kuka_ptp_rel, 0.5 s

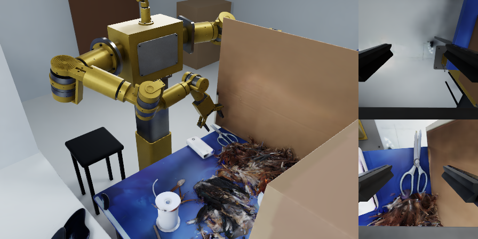R joints -20 106 11 -62 63 66 -80, 249 186 92, 4 51 -86, 15 84 51, 90. L joints 34 49 -62 -114 -77 136 -70, 349 489 143, 0 2 -100, 1 -100 -2, 91. Camera 1036 -784 966, -61 55 -56, 67 74 0

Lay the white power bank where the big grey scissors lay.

R: PTP_REL {A1 -0.74, A2 3.05, A3 6.54, A4 8.36, A5 -3.73, A6 24.96, A7 -8.06}
R: GRIP(91.0)
